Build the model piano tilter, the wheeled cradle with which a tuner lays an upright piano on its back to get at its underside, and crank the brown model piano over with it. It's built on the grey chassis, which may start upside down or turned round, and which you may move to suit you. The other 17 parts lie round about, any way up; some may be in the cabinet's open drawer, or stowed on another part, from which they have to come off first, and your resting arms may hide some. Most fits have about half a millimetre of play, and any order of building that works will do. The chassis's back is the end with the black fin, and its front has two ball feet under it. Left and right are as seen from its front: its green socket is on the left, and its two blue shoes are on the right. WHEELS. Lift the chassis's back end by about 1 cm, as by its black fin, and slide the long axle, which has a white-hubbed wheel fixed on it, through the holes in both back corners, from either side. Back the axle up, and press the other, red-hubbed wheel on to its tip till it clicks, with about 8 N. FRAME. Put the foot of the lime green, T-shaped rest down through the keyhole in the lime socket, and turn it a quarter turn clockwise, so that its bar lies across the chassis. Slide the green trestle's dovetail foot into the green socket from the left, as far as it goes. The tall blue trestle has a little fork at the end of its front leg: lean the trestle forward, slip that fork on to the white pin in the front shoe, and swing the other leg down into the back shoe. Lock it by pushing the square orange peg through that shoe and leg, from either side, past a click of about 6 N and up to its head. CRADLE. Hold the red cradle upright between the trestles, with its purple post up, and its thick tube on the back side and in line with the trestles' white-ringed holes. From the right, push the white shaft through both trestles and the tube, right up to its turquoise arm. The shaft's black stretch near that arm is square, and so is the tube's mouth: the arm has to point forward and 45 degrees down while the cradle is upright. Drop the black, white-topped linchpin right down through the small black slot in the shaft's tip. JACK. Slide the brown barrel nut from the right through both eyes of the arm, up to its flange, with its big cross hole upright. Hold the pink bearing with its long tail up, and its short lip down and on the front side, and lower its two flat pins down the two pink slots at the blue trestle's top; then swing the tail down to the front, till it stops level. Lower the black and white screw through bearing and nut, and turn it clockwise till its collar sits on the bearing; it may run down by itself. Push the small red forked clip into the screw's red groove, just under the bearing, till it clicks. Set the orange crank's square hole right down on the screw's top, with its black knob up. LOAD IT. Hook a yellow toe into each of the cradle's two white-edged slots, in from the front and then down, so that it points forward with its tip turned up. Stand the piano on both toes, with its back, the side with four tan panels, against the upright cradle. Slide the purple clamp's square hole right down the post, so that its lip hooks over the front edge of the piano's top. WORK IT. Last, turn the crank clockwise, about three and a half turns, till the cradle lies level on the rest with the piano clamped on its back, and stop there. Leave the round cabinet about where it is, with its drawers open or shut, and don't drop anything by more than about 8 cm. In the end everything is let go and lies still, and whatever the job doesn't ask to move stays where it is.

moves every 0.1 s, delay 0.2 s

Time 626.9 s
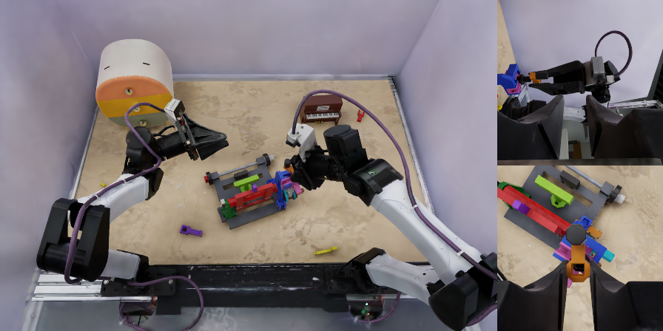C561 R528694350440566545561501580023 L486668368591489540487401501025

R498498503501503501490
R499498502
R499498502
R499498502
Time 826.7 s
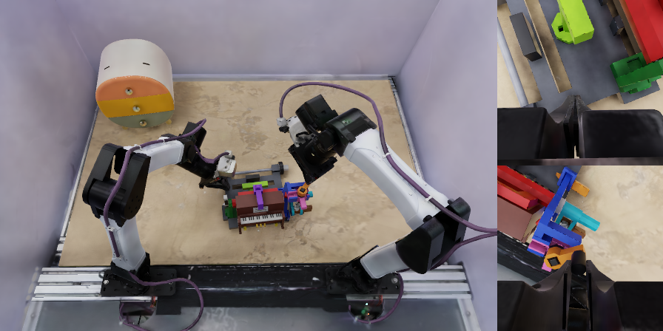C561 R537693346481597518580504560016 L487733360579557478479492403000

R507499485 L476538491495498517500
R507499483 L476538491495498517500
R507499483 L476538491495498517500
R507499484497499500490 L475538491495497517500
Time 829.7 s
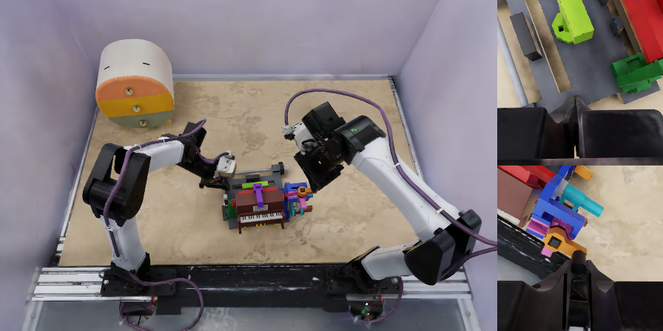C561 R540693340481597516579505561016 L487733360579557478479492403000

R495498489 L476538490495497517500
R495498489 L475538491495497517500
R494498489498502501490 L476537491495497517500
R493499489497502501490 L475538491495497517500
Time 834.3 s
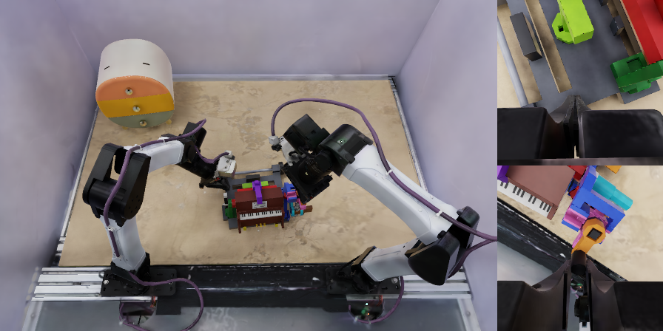C561 R533692332482597514579506561016 L487733360579557478479492403000

R483500509501502504490 L475538490495497517500
R481500510502502504490 L476538490495497517500
R478499511502501505490 L476538490495498517500
R476499513502501505490 L476537491495497517500
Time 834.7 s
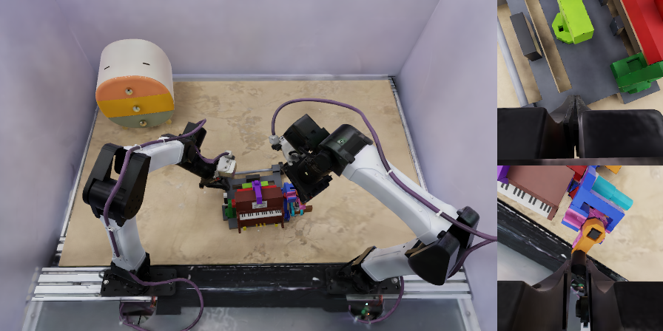C561 R532692332482597514579506561016 L487733360579557478479492403000

R475499513502501505490 L475538491495497517500
R475499515503501506490 L475538491495497517500
R475499517504502506490 L475538491495497517500
R475498518504502506490 L475538490495497517500
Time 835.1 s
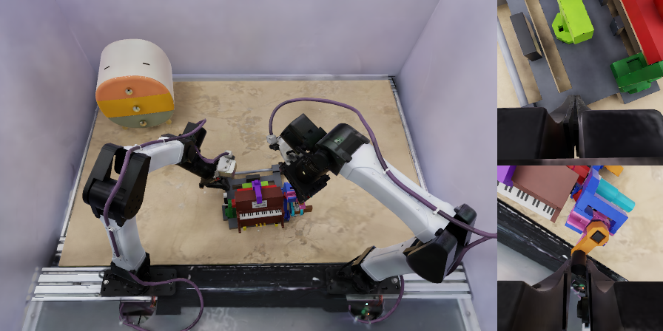C561 R531692333482597513579506561016 L487733360579557478479492403000

R473498520505502507490 L475538490495497517500
R473498521505502507490 L476538490495497517500
R473498523505502507490 L476537491495497517500
R473498525506502506490 L476537491495497517500
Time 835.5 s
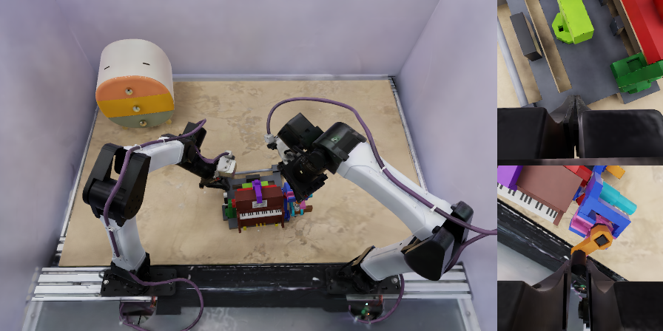C561 R530692333482598513579506561016 L487733360579557478479492403000

R473498527506502506490 L475537491495497517500
R476498526506502505490 L475538491495497517500
R477499527506502505490 L475538490495497517500
R479499528506502504490 L475538490495497517500
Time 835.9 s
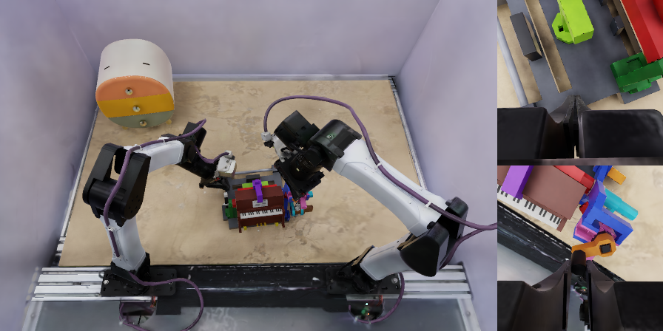C561 R528692335482598513579507561016 L487733360579557478479492403000

R481499529506502504490 L475538490495497517500
R482500529507502503490 L476538491495497517500
R484500528507502503490 L476537491495497517500
R486500529506502503490 L476537491495497517500
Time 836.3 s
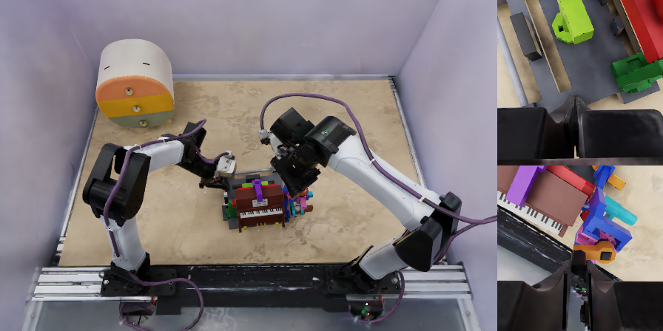C561 R526692337482598512579507561016 L487733360579557478479492403000

R488501531506502503490 L475538491495497517500
R489501531506502502490 L475538491495497517500
R491501530506501502490 L475538491495497517500
R494502530506501501490 L475538490495497517500
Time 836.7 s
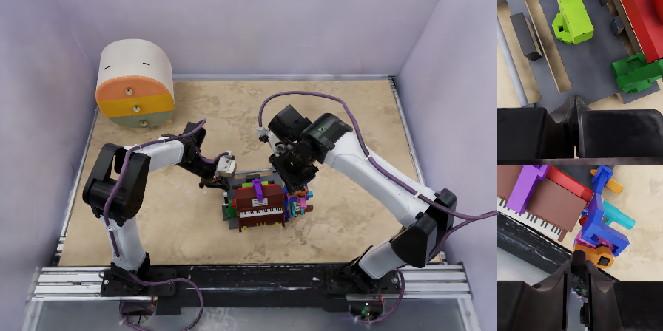C561 R525692339483598512580507560016 L487733360579557478479492403000

R495502529505501500490 L476538490495498517500
R498502528505501500490 L476538490495497517500
R500503528505501499490 L476538491495497517500
R501503525504501499490 L475538491495497517500
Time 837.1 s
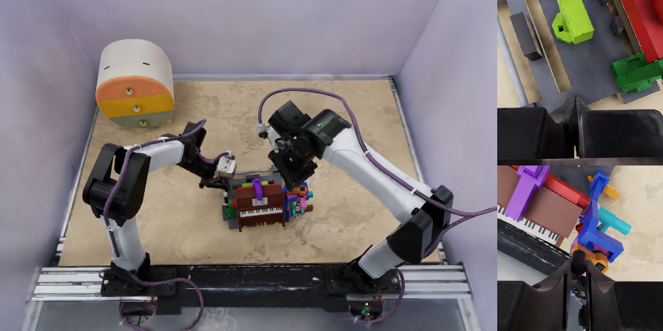C561 R525692342482598513580507560016 L487733360579557478479492403000

R503503523503501498490 L475538491495497517500
R505503522502501498490 L475538491495497517500
R506503520502501497490 L475538490495497517500
R508503517501500497490 L475538490495497517500
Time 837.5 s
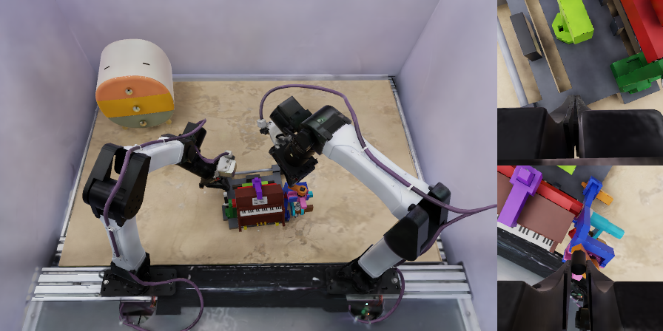C561 R526693345482598513580506560016 L487733360579557478479492403000

R509503515501500497490 L476538490495497517500
R510503514500500497490 L476537491495497517500
R510504512500500497490 L476537491495497517500
R511504510499500496490 L475538491495497517500
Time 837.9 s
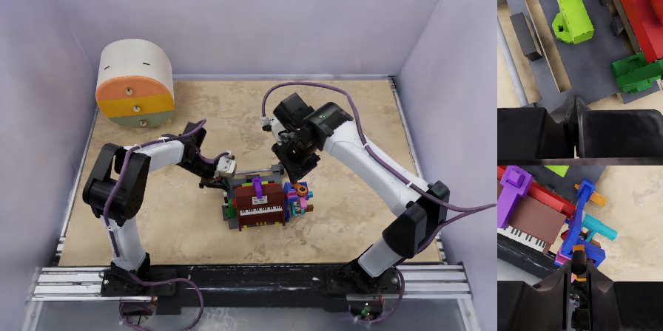C561 R528693347483598514580506560016 L487733360579557478479492403000

R512504508498500496490 L475538491495497517500
R512504506498500496490 L475538491495497517500
R513504505497501497490 L475538491495497517500
R512504503497500497490 L476538490495497517500
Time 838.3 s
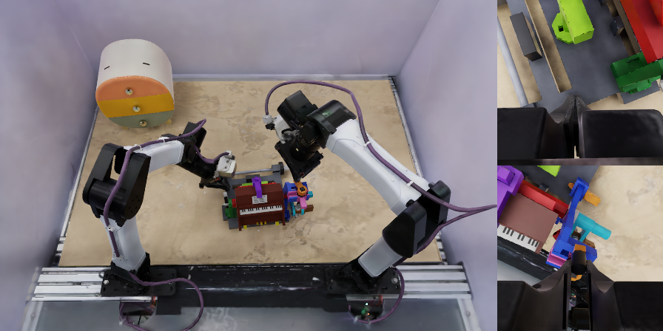C561 R530693348484598513580505560016 L487733360579557478479492403000

R513504502497500497490 L476538490495498517500
R513504500497500497490 L476538490495497517500
R513504498496500498490 L475538491495497517500
R513503496496500498490 L475538491495497517500
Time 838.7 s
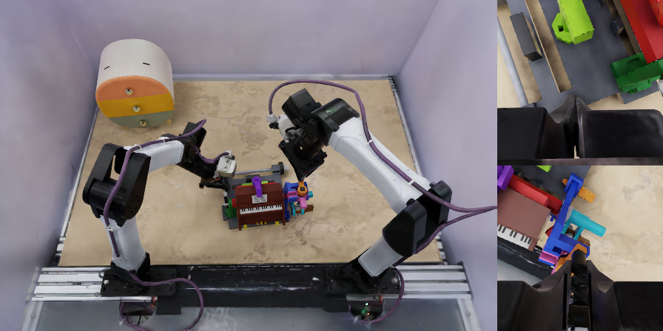C561 R532693349485598512580505560016 L487733360579557478479492403000

R513503495496500498490 L475538491495497517500
R514503493497500497490 L475538491495497517500
R514502491496500497490 L475538490495497517500
R515502489496500498490 L475538490495497517500
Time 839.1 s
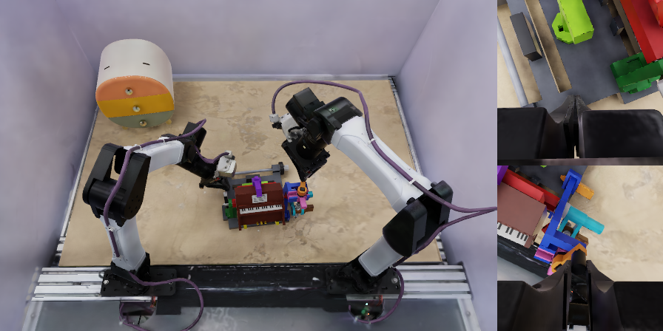C561 R534693349484598510580507559016 L487733360579557478479492403000

R515502488495500498490 L476538490495497517500
R513501487496500499490 L476538491495497517500
R510501488496500500490 L476537491495497517500
R508501489498500501490 L475537491495497517500
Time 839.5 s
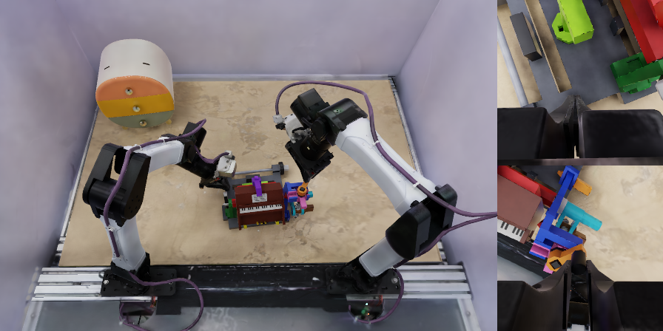C561 R536693348484598510580507559016 L487733360579557478479492403000

R506500490 L475538491495497517500
R504500491 L475538491495497517500
R503500493 L475538490495497517500
R502501494 L475538490495497517500
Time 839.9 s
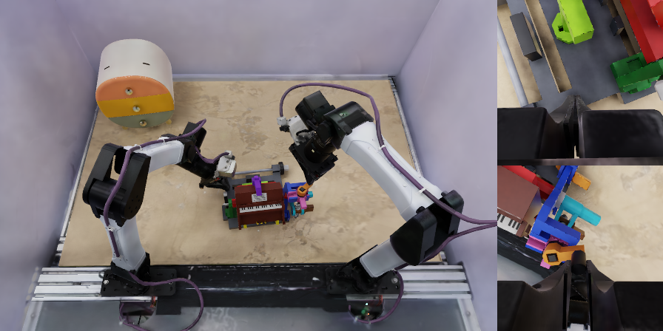C561 R538693346483598511580507559016 L487733360579557478479492403000

R502501494 L476538490495497517500
R502501494 L476537491495497517500
R502501494 L476537491495497517500
R502501495 L475537492495497517500
R502501495 L475538491495497517500
R501501495 L475538491495497517500
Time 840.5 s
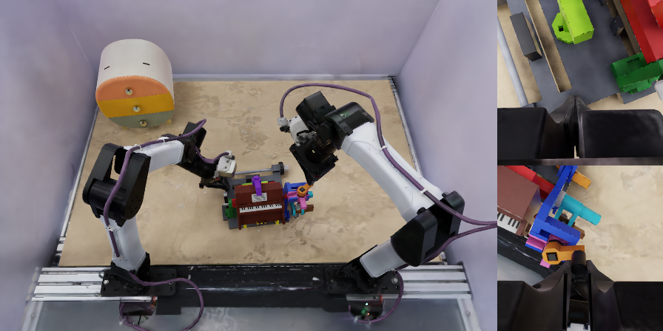C561 R538693346483598511580507559016 L487733360579557478479492403000

R501501496 L476538490495497517500
R500501497 L476538490495497517500
L476538490495497517500
L475538491495497517500
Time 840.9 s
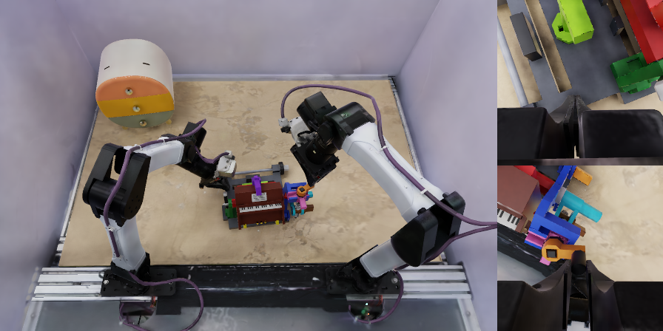C561 R539693345483598509580508559016 L487733360579557478479492403000

L475537492495497517500
L475538491495497517500
R500500497 L475538491495497517500
R500500494 L476538490495497517500
R500500491499499501490 L476538490495497517500
R500500491 L476538490495497517500
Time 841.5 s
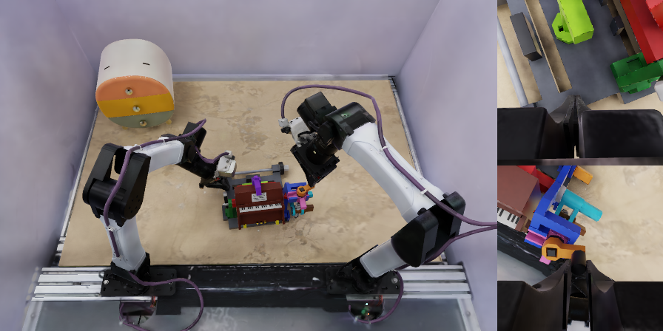C561 R539693344483598509580508559016 L487733360579557478479492403000

R499500491 L475537491495497517500
R498500490497500501490 L475537492495497517500
R498500489497500500490 L475538491495497517500
R498500488497500500490 L475538490495497517500
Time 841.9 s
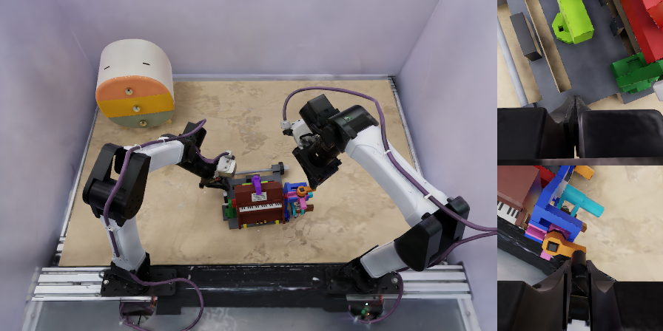C561 R540693343483598509580509559016 L487733360579557478479492403000

R497500491 L476538490495497517500
R496500490497500501490 L476538491495497517500
R495500489497500501490 L476537491495497517500
R494500487497500501490 L475538491495497517500
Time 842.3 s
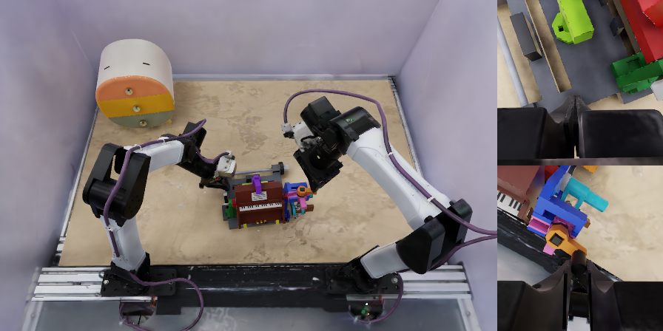C561 R540692340482598507580510560016 L487733360579557478479492403000

R494500486497500501490 L475538491495497517500
R492500487497500501490 L475538491495497517500
R491500489498501502490 L475538490495497517500
R490500491 L475538490495497517500
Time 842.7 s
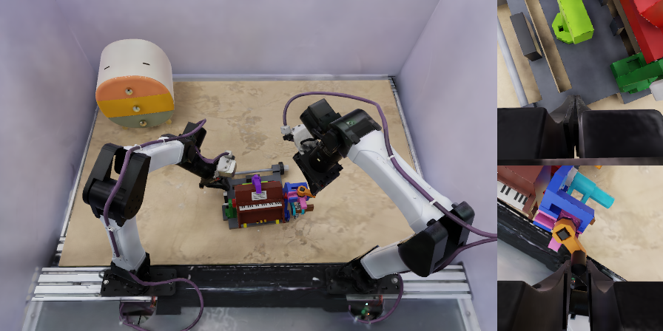C561 R540692338481598506579511560016 L487733360579557478479492403000

R489499491 L476538490495497517500
R487499493499501502490 L476537491495497517500
R487499494 L476537491495497517500
R486499495500502503490 L475538491495497517500
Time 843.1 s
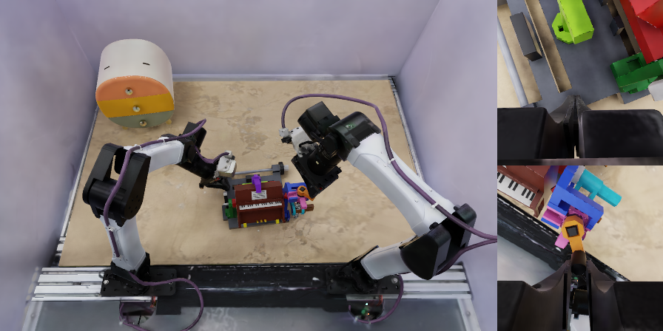C561 R538692336481598506579512561016 L487733360579557478479492403000

R485499497501502503490 L475538491495497517500
R485499498501502503490 L475538491495497517500
R484499500502502503490 L475538490495497517500
R483499501502502503490 L475538490495497517500
